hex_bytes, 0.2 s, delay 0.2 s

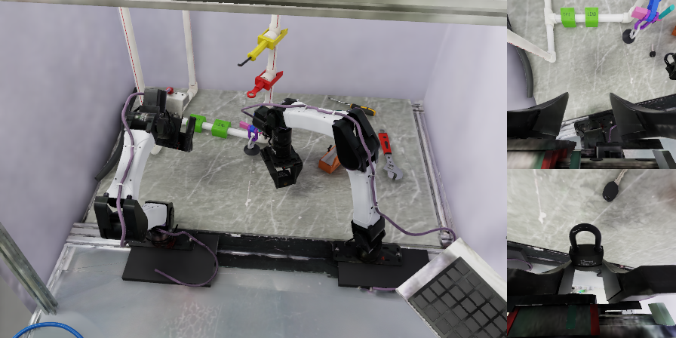R 88 1059 920, 1 100 -3, 95 0 31, 53. L -236 937 967, 23 71 67, 95 -1 -32, 87. Camera 1165, -1 74 68, 100 1 0

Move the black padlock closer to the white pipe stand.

81871C8048148058AADEE800800800800800800000
